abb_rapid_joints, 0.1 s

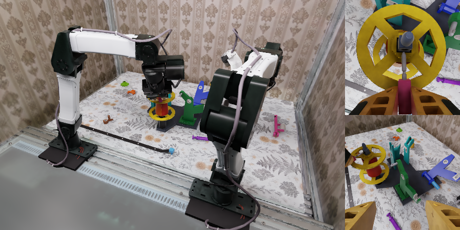R joints -10 65 62 -55 -59 -55, 263 -204 273, 42 79 -45, 89 -46 1, 53. L joints -72 106 101 -81 -32 -95, 204 -2 201, 51 12 -85, 40 -91 12, 12. Camera -405 -304 598, 76 31 -58, 38 -92 0
T_ROB_R: MoveAbsJ [-9.9,64.6,61.9,-54.8,-58.9,-54.6], vmax, fine, tool0;
T_ROB_R: g_MoveTo 52.6;
T_ROB_L: MoveAbsJ [-71.5,105.7,100.8,-80.8,-31.9,-94.9], vmax, fine, tool0;
T_ROB_L: g_MoveTo 12.1;

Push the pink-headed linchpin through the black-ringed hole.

T_ROB_R: g_MoveTo 53.6;
T_ROB_L: MoveAbsJ [-71.5,105.6,100.7,-80.8,-32.4,-94.8], vmax, fine, tool0;
T_ROB_L: g_MoveTo 0.0;
